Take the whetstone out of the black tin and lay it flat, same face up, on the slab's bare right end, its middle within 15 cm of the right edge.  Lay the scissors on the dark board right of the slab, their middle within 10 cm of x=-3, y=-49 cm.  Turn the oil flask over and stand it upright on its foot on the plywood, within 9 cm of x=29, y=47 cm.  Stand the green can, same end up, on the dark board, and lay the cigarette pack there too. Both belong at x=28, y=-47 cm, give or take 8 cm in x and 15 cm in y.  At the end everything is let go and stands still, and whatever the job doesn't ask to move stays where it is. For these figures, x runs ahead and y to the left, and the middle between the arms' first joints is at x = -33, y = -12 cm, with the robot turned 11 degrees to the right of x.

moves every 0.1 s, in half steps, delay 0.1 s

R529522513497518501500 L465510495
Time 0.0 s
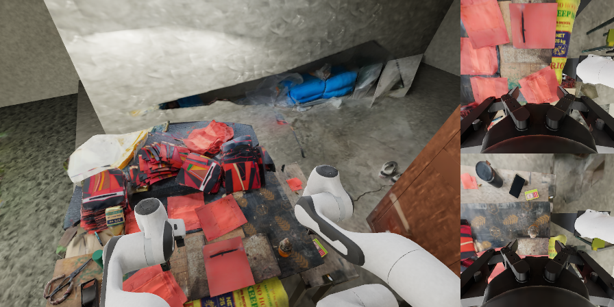C543 R582723380500600501523501403085e610638265 L444725346499600499525500403085e475639233

R559542525495536502500 L428520492500496500500
R596570541492558503500 L379534486500494500500
R620592550490572503500 L346548482500494500500
R631606554489578502500 L330558480498494499500
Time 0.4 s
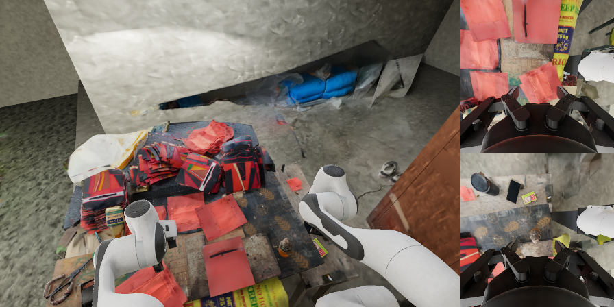C543 R592729384497600500500500400085e607637269 L432727345499600501529501404085e474637236

R634612557487582501500 L327564481496496499500
R632612559485582501500 L327562483496496499500
R631610561485582501500 L324560489496496499500
R631608565484582503500 L322558490496496500500
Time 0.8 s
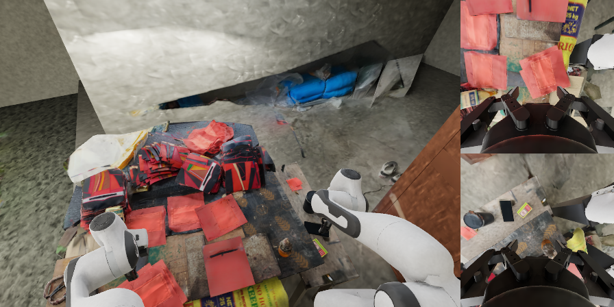C543 R610742390494600498464496407085e604632282 L410734341500600502533502406085e471634244

R632608569484582503500 L317560491494496500500
R623624570485580505500 L318566489493496502500
R615642569485578505500 L318572489493496502500
R589668559488564504500 L330584491494496500500
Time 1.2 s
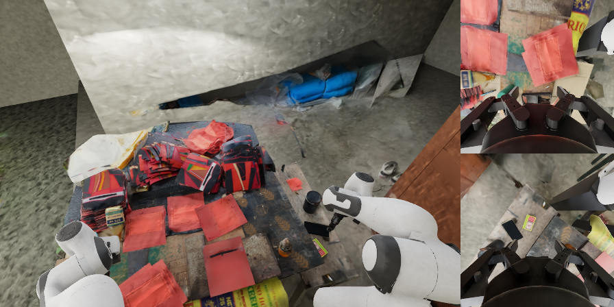C543 R631759398491599496427490432085e607631307 L381742338499600502537503407085e460631260

R566686551489552502500 L339596495494496498500
R533698536490534503500 L365602496494496498500
R508702524491522501500 L386604497494498498500
R494686517494510500500 L413590499
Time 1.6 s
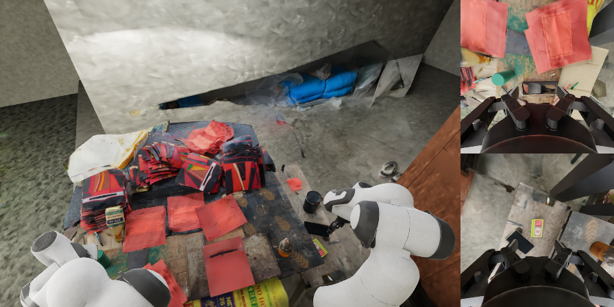C543 R638784402488599495414487451085e611638331 L362754335500600502541502409085e450633277

R486668514 L433574502496500500500
R488634515 L456548504
R494606517 L471526504
R500566517 L483514504
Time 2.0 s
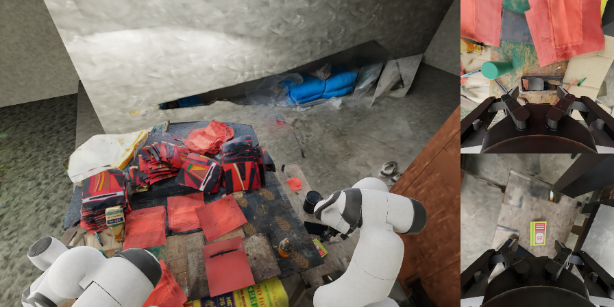C543 R636803402489599493413487452085e613646348 L355762335500600500542500409085e444636287

R504538517 L488508504
R504520517 L490508503
R503512514 L491508501
R502510511 L494508500
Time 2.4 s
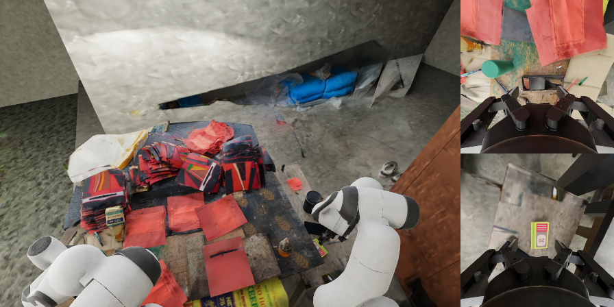C543 R636808403489599492413487453085e615651353 L354762336500600500541500409085e443636288

R500510511 L494508500
R500510506 L497506501
R500510504
R501508503
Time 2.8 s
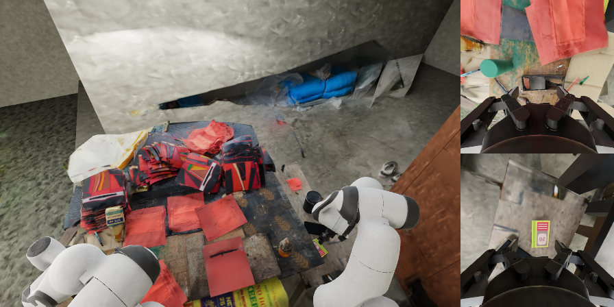C543 R636809404488599493413486452085e615651353 L353763335500600500541500409085e442637289

R501504503
hold
hold
hold
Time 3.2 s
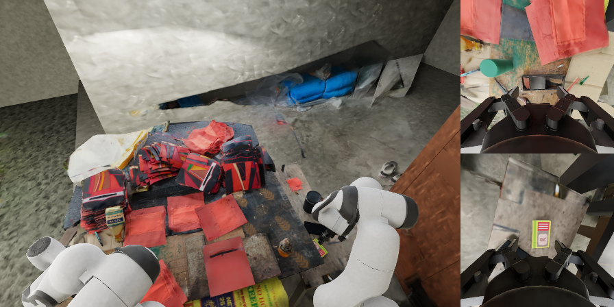C543 R636810404488599493413486452085e616652354 L353763335500600500541500409085e442637290

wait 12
R493522495 L484514492500496500500
R488546493 L467532485500492500500
R483568489500502500500 L463560484500494500500
R482586487 L461584483
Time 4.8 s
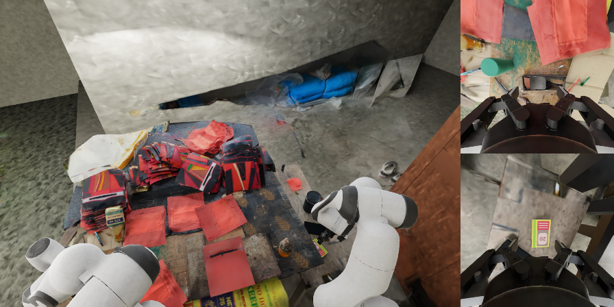C543 R635811404488599494413487452085e616653355 L352764335500600501543501410085e441637291

R480590486 L470600489
R481586488 L476606495
R482576495 L481604499
R485566501 L482600502
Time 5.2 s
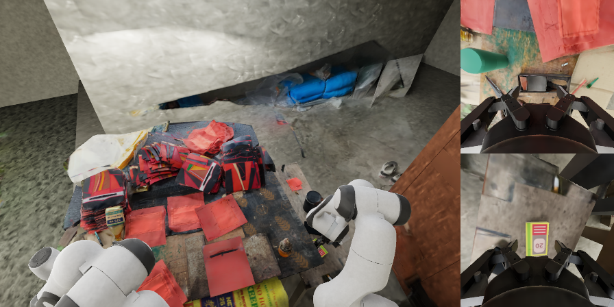C543 R631823401488599493413486453085e618660361 L350778333500600501544501410085e436642298

R492548505 L481586499
R497534507 L481574499
R503522510 L481552499
R503516510 L483532500
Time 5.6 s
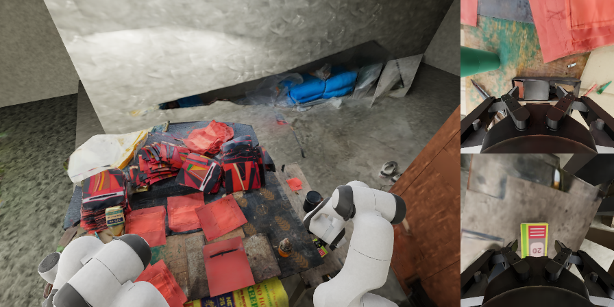C543 R629827400488599493413486453085e619664364 L350788333500600500544500410085e431647303

R503514508 L483518500
R502514507 L485510501
R502512505 L487510501
R501510503 L487510499
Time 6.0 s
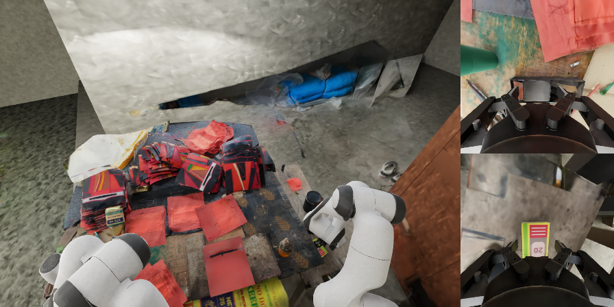C543 R630828401488599493413486453085e619664364 L349789334500600500544500410085e430648304

R501506503500500500460 L490512498500500500460
R499502502500500500460 L492510499498500499460
R500500500500500500460 L496506500498500499460
R500498500500500500460 L499502502500500500460
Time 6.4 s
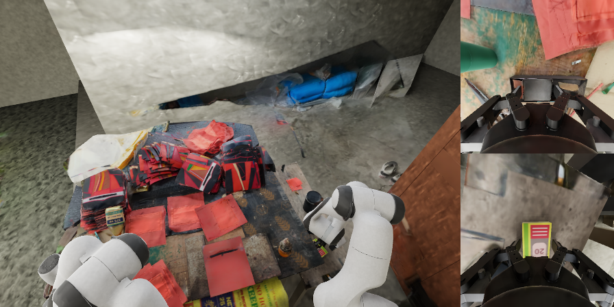C543 R630829401488599493413486453067e619665365 L348790333500600500544500410068e429649305

R500496500500500500460 L502500501500500500460
R499498497500500500460 L503498499500500500460
R499498497500500500460 L503498499500500500460
R499498497500500500460 L503498499500500500460
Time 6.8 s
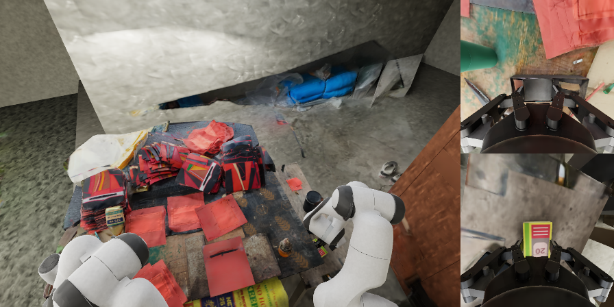C543 R630829402488599494413487453056e619665365 L348791334500600500544500410057e429649305

hold
hold
hold
hold
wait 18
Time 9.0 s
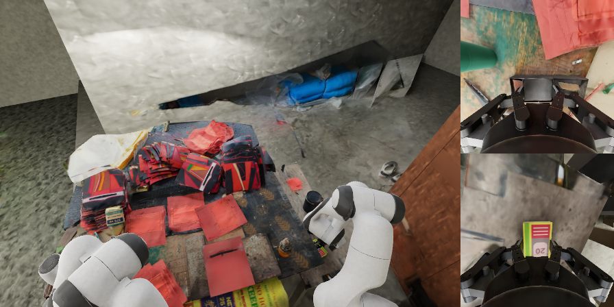C543 R630829401488599493413487453056e619665364 L348791333500600500544500410057e429648304

hold
R512470507 L504464501
R525444512 L510430502
R541404516 L532390506
R552372515 L556362511
R544340514 L609388522501498496490
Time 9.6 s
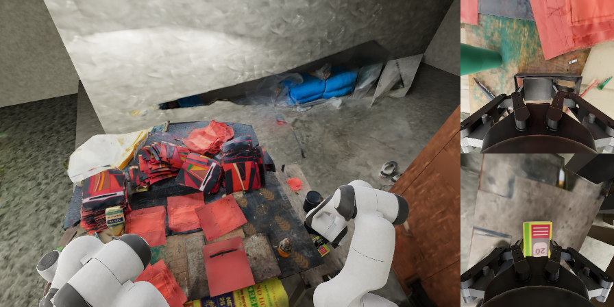C543 R635820404488599495412487454056e618658359 L350780334498600500542500409057e435644300

R529318513 L654422533501500496490
R504304512 L688462539
R484298513 L701484540500500496490
R447318531494504498490 L698492543501500498490
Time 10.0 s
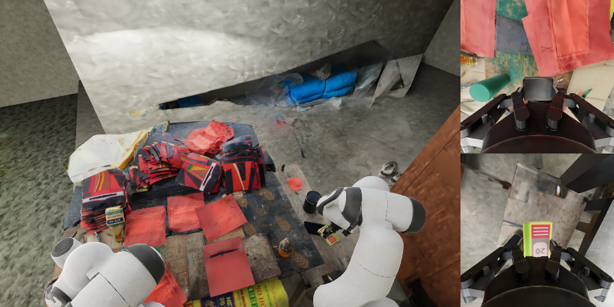C543 R639797408487599495413487452056e614646347 L369772340500600500540500408057e445636289

R421340549495506496490 L689490544502502501490
R390396576496508494490 L682488546
R373444597494510493490 L679486547503500503490
R364484615494512493490 L677486548503500503490
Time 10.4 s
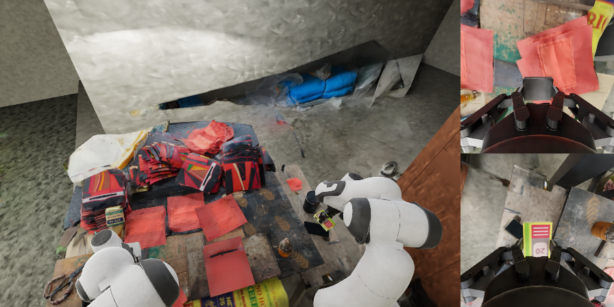C543 R624772419486599498412487454056e607637333 L403772348502600499536498407057e455632280

R362510625493512491490 L676486550503500503490
R365522635493512491490 L673488551503500503490
R368528640491512490490 L673488553503500503490
R370530645491512490490 L672490555503500503490
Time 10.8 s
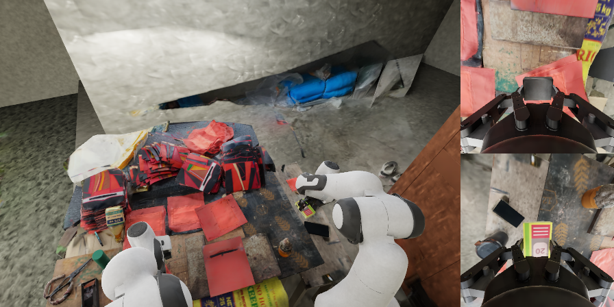C543 R600770435487599499410487457056e601641340 L431771355501600499533498406057e461631275

R370530650493514489490 L674492555503500503490
R373532649493514489490 L675492558
R374536647493512489490 L679494559503498499490
R405564620495510490490 L679494564503498499490
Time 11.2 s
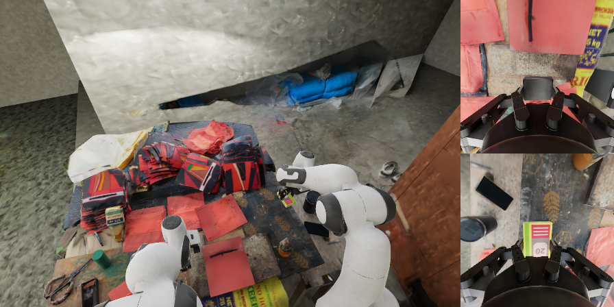C543 R578772453487599498408488462056e594649351 L459771362499600500529500404057e465630275

R435590597496508488490 L679496570501498498490
R473600565496506488490 L681500575499498497490
R496594544495506490490 L684506579497498497490
R506572534497504490490 L689510578494498498490
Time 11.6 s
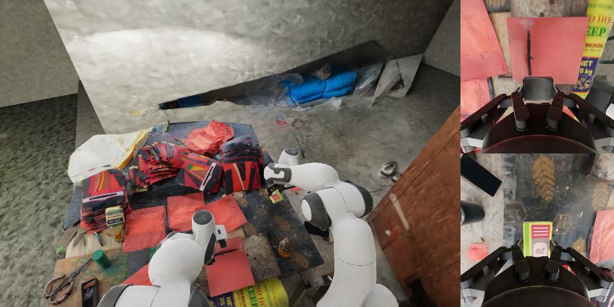C543 R569783461488599497408488464056e589659361 L485769369499600503525503403057e470631280

R508550531501504492490 L690512579494498498490
R506538530501504492490 L691512577492498499490
R506532528503504493490 L689512578493500502490
R505526526503504493490 L684518579493500502490
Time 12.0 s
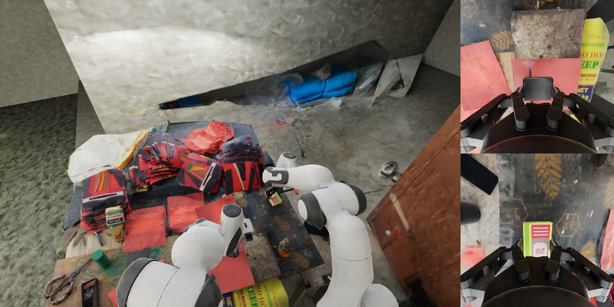C543 R570788462489599496407488464056e588663364 L510768375501600503523503403057e474633289

R506522524503504493490 L680526577493498502490
R504518523500504494490 L639556561493496502490
R504514523500504494490 L601584545493496502490
R504514523500504494490 L554592531492494503490
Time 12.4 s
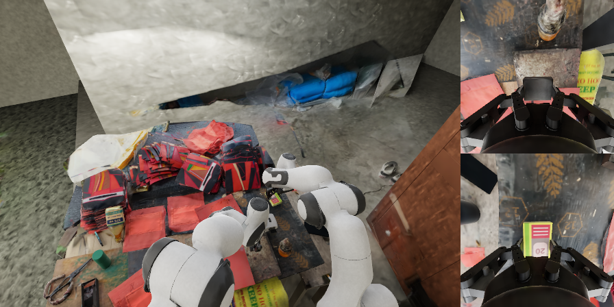C543 R570789462489599496407489464056e588664365 L536772382501600502520502402057e481639302

R505514521500504494490 L529586526495494502490
R506514517500502494529 L515566527497494501490
R504510512500502496529 L510548530500494500490
R503506508500500496529 L510536530502494501490
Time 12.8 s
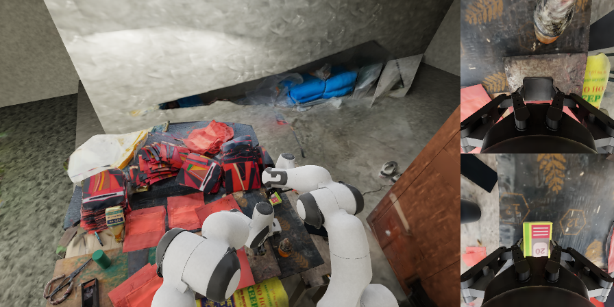C543 R570791464491600497407491465064e588666366 L538782381500600499520499402057e484644310

R501500503499500497521 L512532530502494501490
R501496498498500499512 L513526528502494501490
R502496494 L512520526502494501490
R502464494 L512516526502492501490
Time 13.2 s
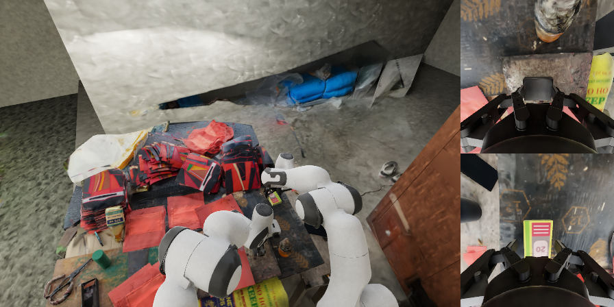C543 R570791465492600497406491466085e588667367 L539785382500600499520499402057e485645312

R502434494 L510512525502492501490
R512384492 L510512525502494501490
R520344486 L510512525502494501490
R563342470 L509512523500496500528
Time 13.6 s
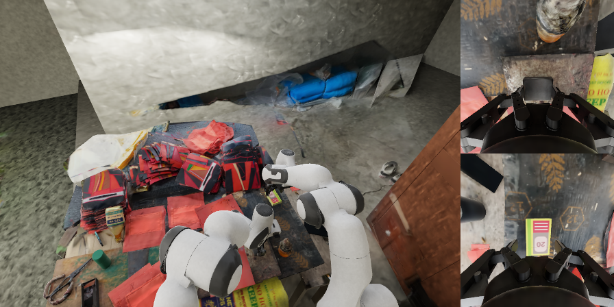C543 R572781467492600496406491466085e589663364 L539785383500600500521500402057e485646313

R600356457 L507510515500496500528
R638388441 L503506508500498500528
R658418427 L501502503500500500521
R663434421 L499500497500500500512
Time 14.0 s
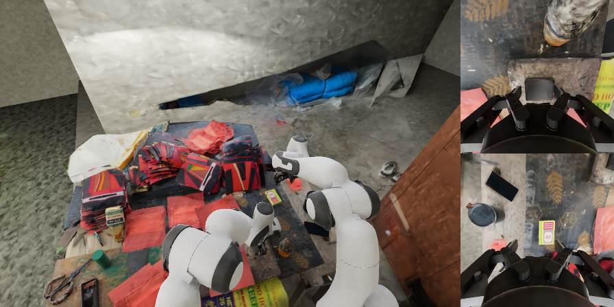C543 R586762466493600497406493468085e594654357 L540786385500600500523500403078e486648315

R657438419499494502500 L498500495
R638442424501492503500 L498500495
R619444428500492504500 L498500495
R591454436500492504500 L498500495
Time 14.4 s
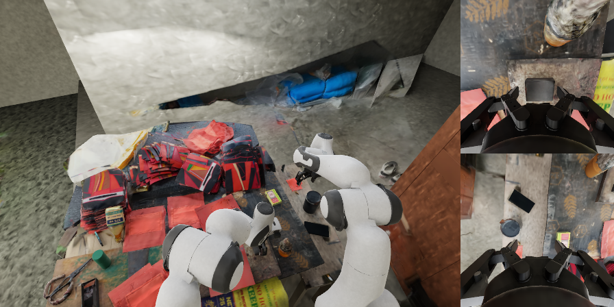C543 R614752458494600497405493469085e602647350 L540786385500600500523500403085e486648315

R568464445500492504500 L498500495
R534478455500492504500 L498500495
R509490465500492504500 L498500495
R494498470499492504500 L498500495
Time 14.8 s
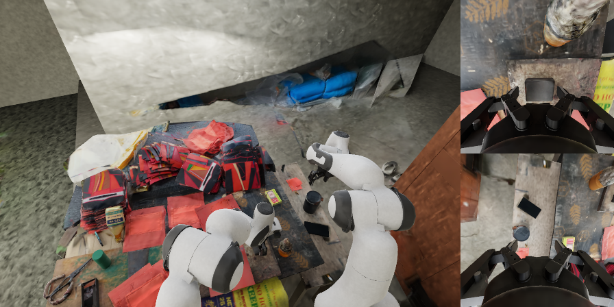C543 R624747455493600497405493468085e605644346 L540786385500600500523500403085e486648315

R489502472499494502500 L497498497
R489502472501494503500
R488502474501494503500
R489500479501494503500
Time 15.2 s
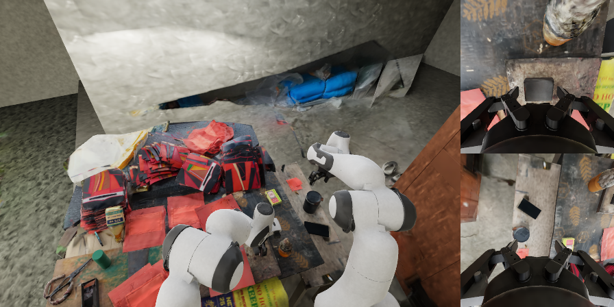C543 R624748453493600496406492467085e605644345 L540787385500600500523500403085e486648315

R492498486
R494498493
hold
R499502504
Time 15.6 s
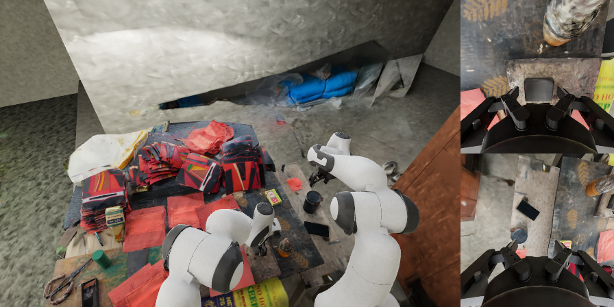C543 R623747451492600496407492465085e605643343 L540787385500600500523500403085e486648315

R500504504
R500504504
R500502504
R500502504
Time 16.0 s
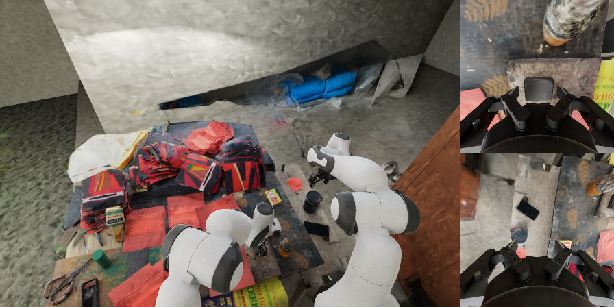C543 R623747451492600497407492465085e605642343 L540786385500600500523500403085e486648314

R500502504
R500502504
R500502504
R500502504
R500502504
R500502504
R500502504
R500502504
R500502504
R500500504
R500500504
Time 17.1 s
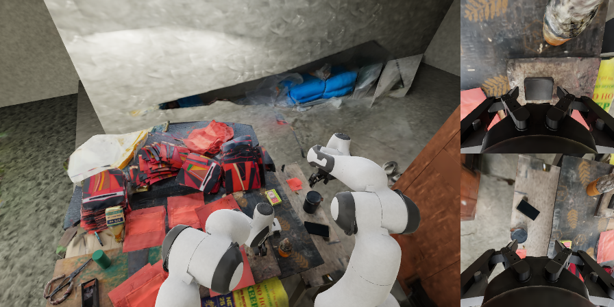C543 R623748451493600497407492465085e605642343 L540786385500600500523500403085e486647314

R500498504
R500498504
hold
hold
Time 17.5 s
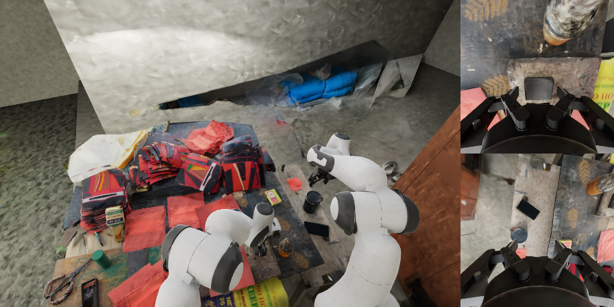C543 R623748452492600497407492465085e605643343 L540786385500600500523500403085e486647314

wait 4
L500468500
L500434500
L482388497500494500500
L461350490500488500500
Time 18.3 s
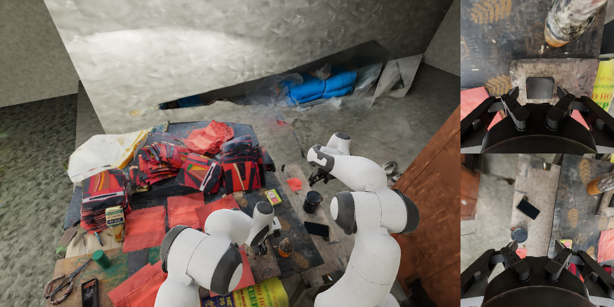C543 R623748452492600497406492465085e605643343 L540781386501600501525501403085e484645310

L405368481504472500500
L356402469507458498500
L317446458509444499500
L302472453509436499500
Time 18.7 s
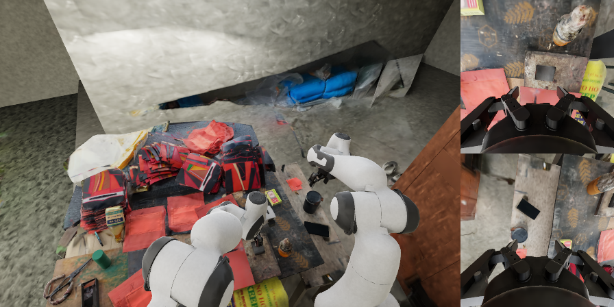C543 R623748452492600497407492465085e605643343 L524764386501600505542504409085e478637297

L305482456512434496500
L313482457515432495500
L319478459517432496500
L321476460517432496500
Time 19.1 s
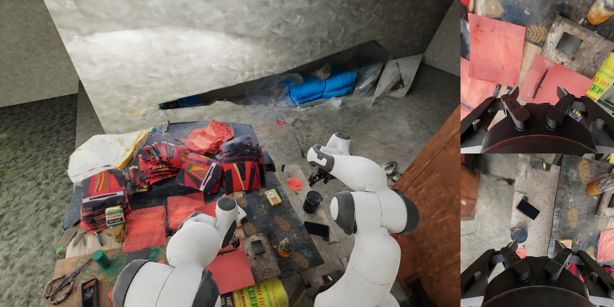C543 R623748452492600497407492465085e605643343 L498763383499600510567508426085e472632286

L324474463517434496500
L323474465517434496500
L322476469518434498500
L321478470518434498500
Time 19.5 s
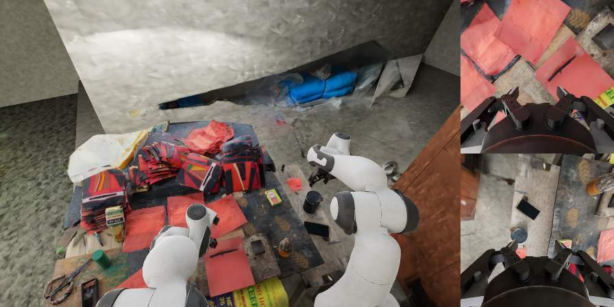C543 R623748452492600497407492465085e605643343 L466760378497598517591510459085e467630275

L323478471516434497500
L322480473516434497500
L323480476515434499500
L322480477515434499500
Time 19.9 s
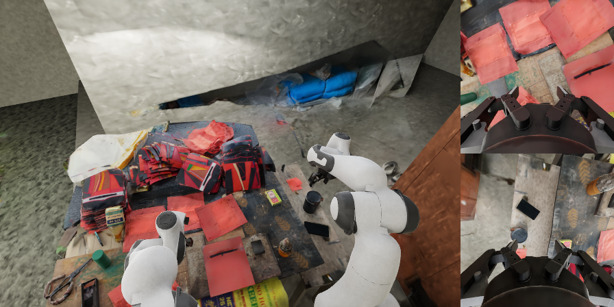C543 R623748452492600497407492465085e605643343 L437757374491597523599510494085e465630270

L322482477515434499500
L321482481513434499500
L320484485513434499500
L315486492513436499500
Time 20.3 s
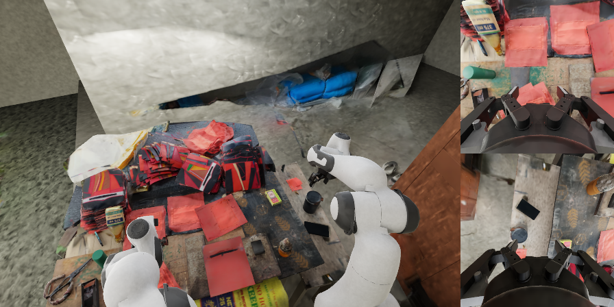C543 R623748452492600497407492465085e605643343 L410754369484595526595508530085e463630270

L310490498511436498500
L308494500511436498500
L309502502512438496500
L310510505510440495500
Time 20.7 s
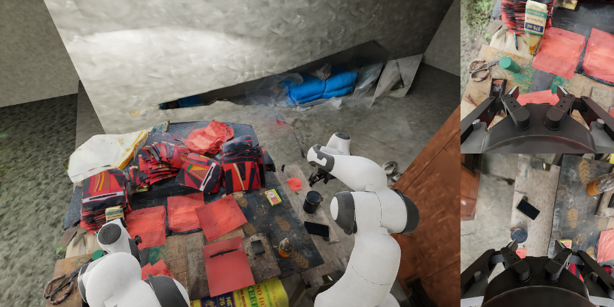C543 R623748452492600497407492465085e605643343 L383751365476593527580504560085e458631275

L335534506508456497500
L358552508503470499500
L395560511500484500500
L420558513
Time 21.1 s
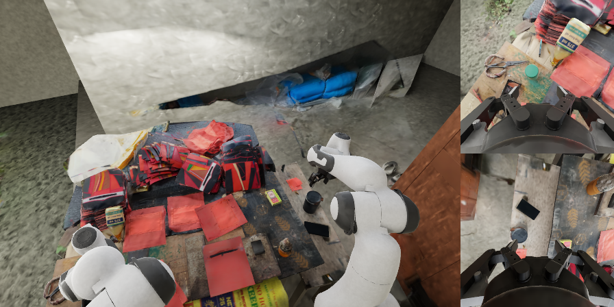C543 R623748452492600497407492465085e605643343 L362754362472593525565499576085e450633283

L447542516
L466524517
L478510517499506502500
L485504518499506502500
